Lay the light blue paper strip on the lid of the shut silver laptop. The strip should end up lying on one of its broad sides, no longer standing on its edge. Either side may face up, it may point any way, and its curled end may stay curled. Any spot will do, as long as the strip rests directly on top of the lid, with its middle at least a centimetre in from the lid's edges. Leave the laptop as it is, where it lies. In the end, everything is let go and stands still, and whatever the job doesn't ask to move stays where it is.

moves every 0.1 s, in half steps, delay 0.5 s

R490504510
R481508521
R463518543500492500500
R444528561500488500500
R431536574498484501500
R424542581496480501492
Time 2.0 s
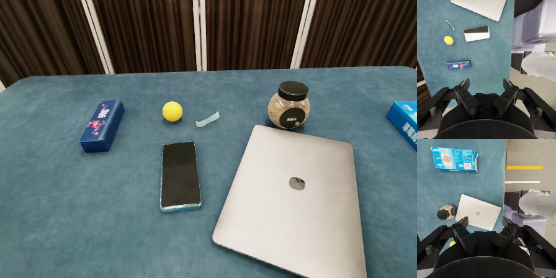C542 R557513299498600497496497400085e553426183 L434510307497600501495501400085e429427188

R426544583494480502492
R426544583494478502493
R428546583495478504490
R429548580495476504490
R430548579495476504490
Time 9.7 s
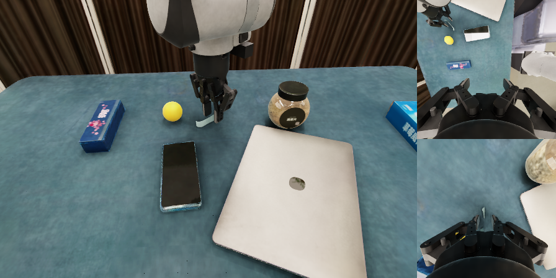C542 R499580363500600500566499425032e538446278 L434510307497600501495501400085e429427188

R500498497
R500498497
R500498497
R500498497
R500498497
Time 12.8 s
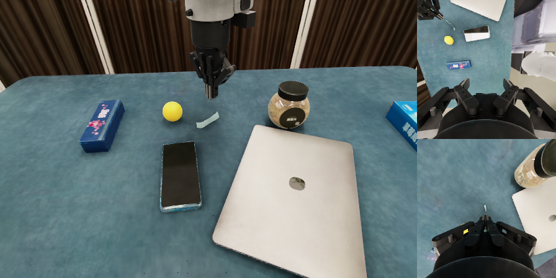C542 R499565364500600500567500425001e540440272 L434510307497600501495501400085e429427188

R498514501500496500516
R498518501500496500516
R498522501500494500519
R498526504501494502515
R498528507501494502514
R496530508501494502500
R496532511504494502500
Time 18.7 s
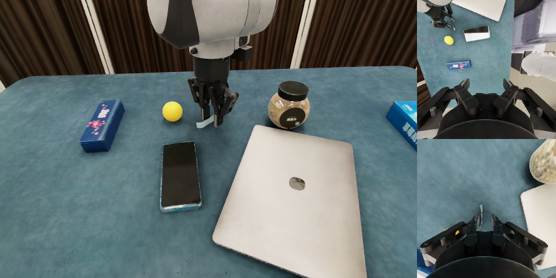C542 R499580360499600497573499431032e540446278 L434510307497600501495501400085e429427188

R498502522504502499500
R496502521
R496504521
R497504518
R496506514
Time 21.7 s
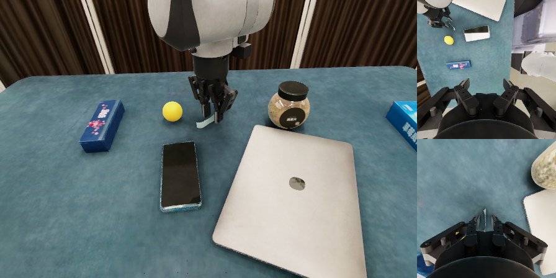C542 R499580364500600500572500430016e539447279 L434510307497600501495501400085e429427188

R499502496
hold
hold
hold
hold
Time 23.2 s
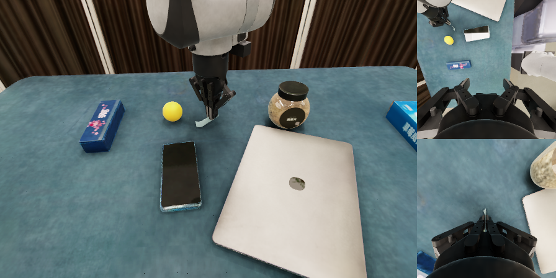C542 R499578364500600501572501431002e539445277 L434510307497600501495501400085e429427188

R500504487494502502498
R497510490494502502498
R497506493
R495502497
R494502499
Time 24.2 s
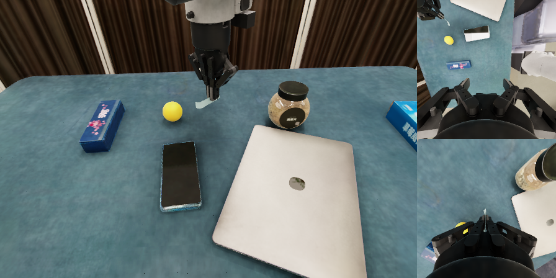C542 R499565363501600501571500430002e541439271 L434510307497600501495501400085e429427188

R498500507
R498502504
R500504503
R498504501
hold
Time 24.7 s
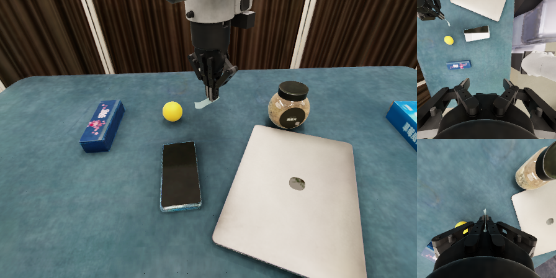C542 R499565363500600500571500430002e541439271 L434510307497600501495501400085e429427188

hold
hold
hold
hold
R510490490500496500498
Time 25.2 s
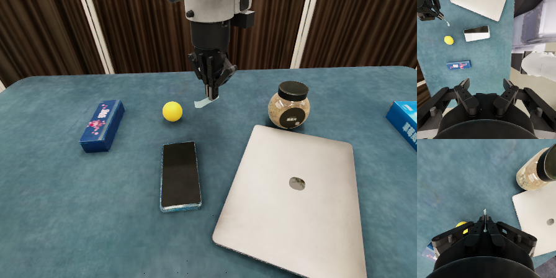C542 R499565363500600500572500430002e541440272 L434510307497600501495501400085e429427188

R519482482500492500498
R535472464501478502498
R554462446504466505498
R563460431509460511498
R566462426517458517498
R565470425519460523498
R564478423521462526498
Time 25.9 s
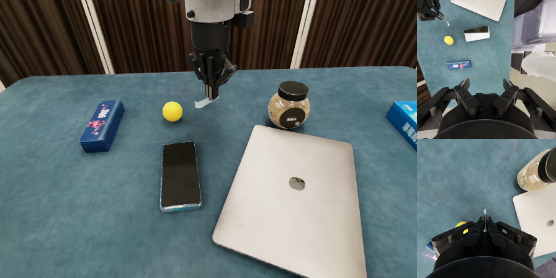C542 R500565363500600500575500433002e542438271 L434510307497600501495501400085e429427188

R564484423520462528498
R564488426518462526498
R565494427517462525498
R564498433517464525498
R563504434514464524498
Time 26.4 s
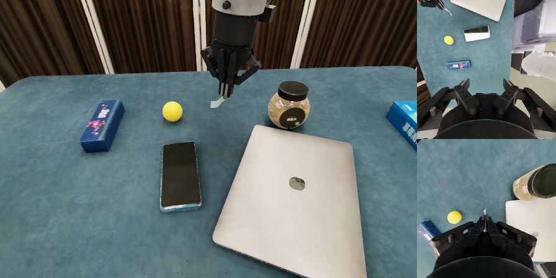C542 R508560355485599503588515456002e549432263 L434510307497600501495501400085e429427188

R563508434512464524498
R560514431507462525498
R559516432506462526498
R555522435501462527498
R549528437500462528498
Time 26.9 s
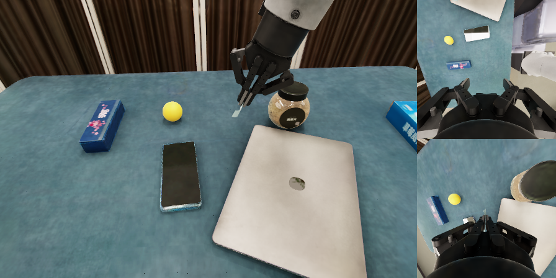C542 R517559346461592506590539482002e557427256 L434510307497600501495501400085e429427188

R543540442495464529498
R538548451494466528498
R531544468493474521498
R528548477494480512498
R525546480495484507498
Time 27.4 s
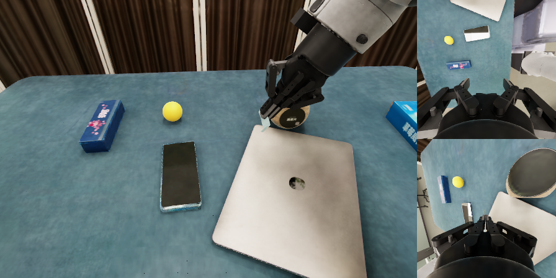C542 R527561336443582496582557506002e564427255 L434510307497600501495501400085e429427188

R522542480495488504498
R522536477494488502498
R524532478494490499498
R522526480494492499498
R522528482496494498498
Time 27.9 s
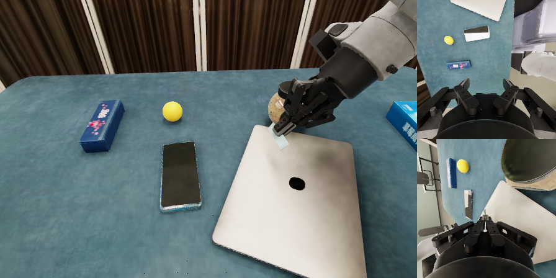C542 R531567330432572486570569517002e572432260 L434510307497600501495501400085e429427188

R522528480496494495498
R522532480496494495498
R521528481496496495498
R520524484498496494498
R520520487497496493498
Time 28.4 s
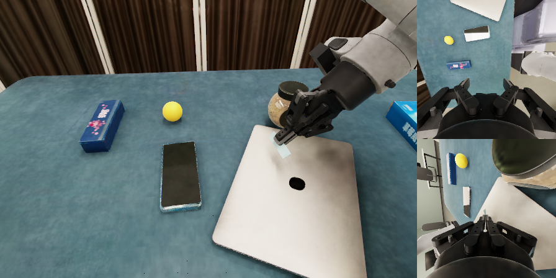C542 R532571329430570484567572519002e576435263 L434510307497600501495501400085e429427188

R520518487497496493498
R518518488497496493498
R520518487497496493498
R514516489498498494498
R509512492
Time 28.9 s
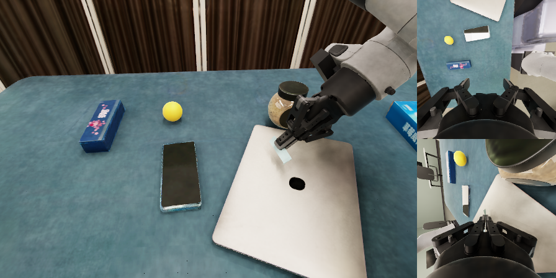C542 R532573328430569483566572519002e577436265 L434510307497600501495501400085e429427188

R503508495
R500504497
hold
hold
hold
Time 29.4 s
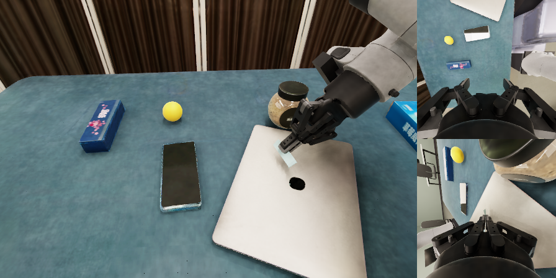C542 R534574327431570481567571520002e577437265 L434510307497600501495501400085e429427188

hold
hold
hold
hold
hold
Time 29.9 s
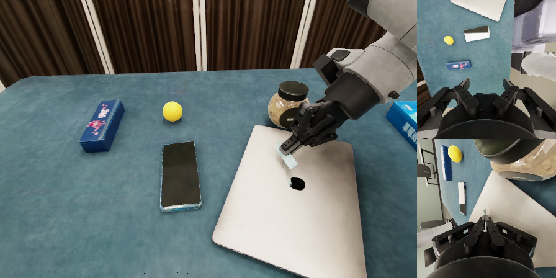C542 R534575327432571481568571520002e577437265 L434510307497600501495501400085e429427188

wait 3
R501496502
R501502502
R501506502
R500510500
R500516500
R500520500
R500522500
R498526501
R497528503
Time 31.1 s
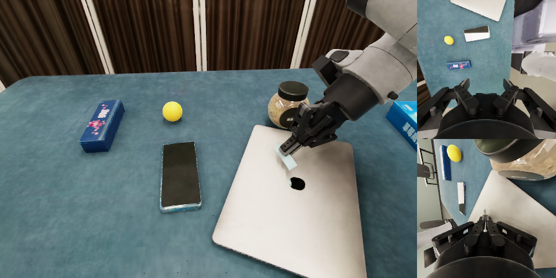C542 R534575327432571481568570520002e577437265 L434510307497600501495501400085e429427188

R497530503
R497532503
R497532505
R497532505
R497536505
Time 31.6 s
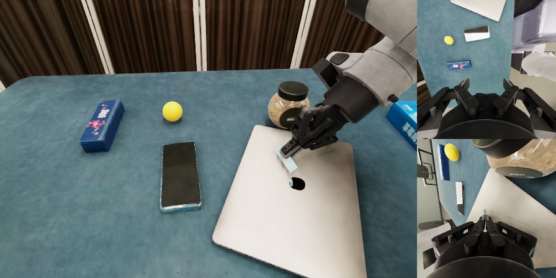C542 R535577326433572482569570519002e578437266 L434510307497600501495501400085e429427188

R497540505
R500500500500500500498
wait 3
R503498500500500500514
R504494502500500500511
R510492502500500500511
R517490505
R528482506
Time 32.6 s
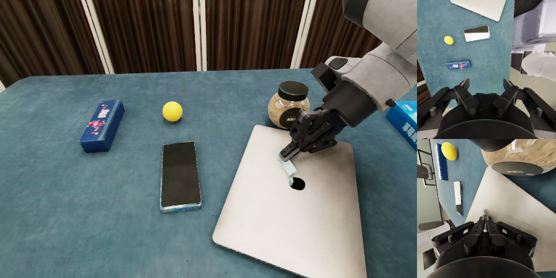C542 R535578326433572482569570519002e578438266 L434510307497600501495501400085e429427188

R538474508
R548448512498498501508
R557426516500498503508
R556398519498500504529
R552380517498500504522
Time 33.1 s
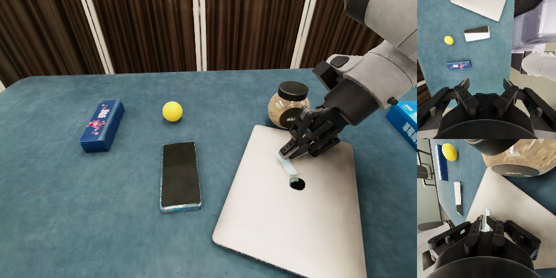C542 R536578326433573482570569519013e578437265 L434510307497600501495501400085e429427188

R540384511497500503538
R529396507497498503525
R515432503497498503517
R507462499497498503509
R503486497
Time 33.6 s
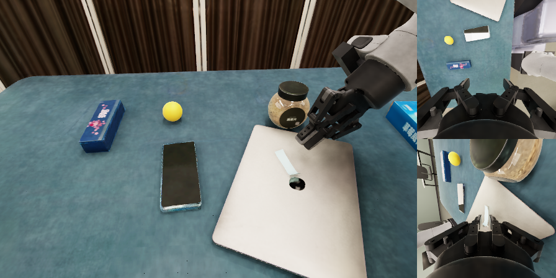C542 R545566329433573483570569519034e576433260 L434510307497600501495501400085e429427188

R502496496497498505500
R502498496497498505500
R502498496497498505500
hold
hold
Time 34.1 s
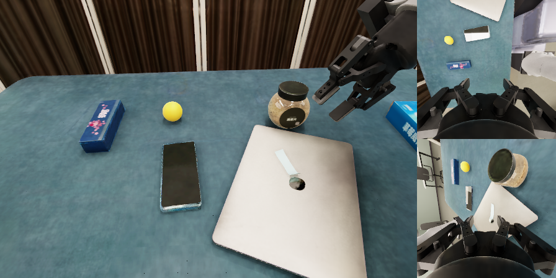C542 R548554330434573484571568519059e572428253 L434510307497600501495501400085e429427188

R501500504
R499502508
R499502508
R498502507
R498500504
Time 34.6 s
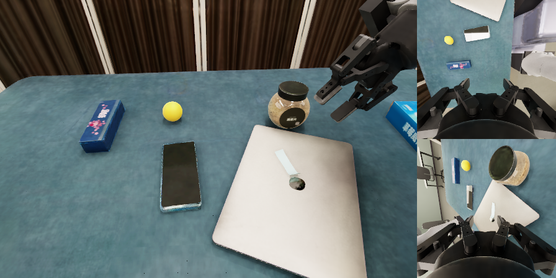C542 R549553329433572482570569518060e572428253 L434510307497600501495501400085e429427188

hold
hold
hold
hold
hold
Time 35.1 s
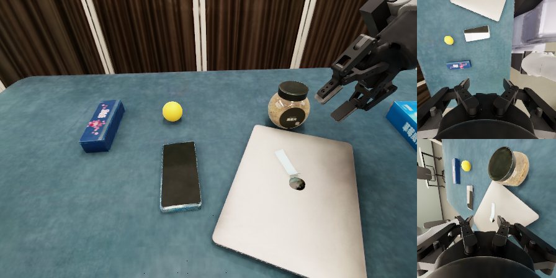C542 R549553330433572482569570518060e573428253 L434510307497600501495501400085e429427188

hold
hold
hold
hold
hold
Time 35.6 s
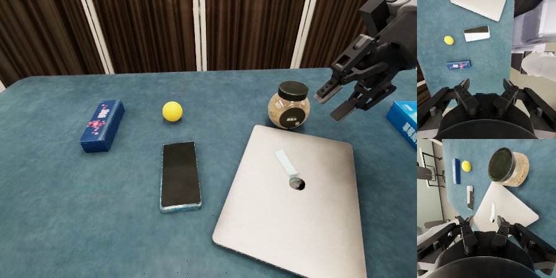C542 R549553330432571482569570518060e573428254 L434510307497600501495501400085e429427188

hold
hold
hold
hold
hold
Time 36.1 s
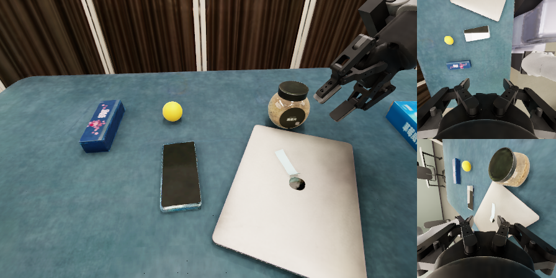C542 R549553330432571482569570518060e573428254 L434510307497600501495501400085e429427188

done
